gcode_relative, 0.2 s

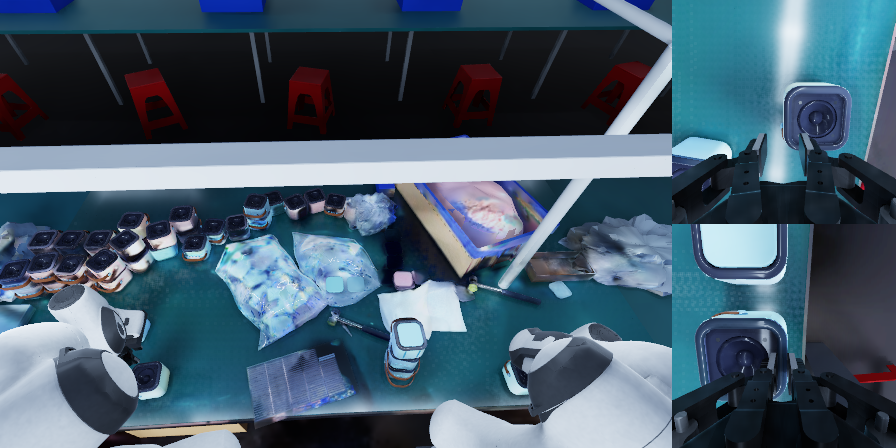R 189 -581 102, -1 -1 -100, -100 -1 1, 9. L 313 555 142, 0 0 -100, -99 -11 0, 30. Camera -61 11 1114, 65 -4 -76, -5 -100 1

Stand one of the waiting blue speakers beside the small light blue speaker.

T1 G91 G1 X0.0 Y0.6 Z-0.8 A0.0 B0.0 C0.0 S0.0
T2 G91 G1 X0.0 Y0.0 Z0.0 A0.0 B0.0 C0.0 S30.0
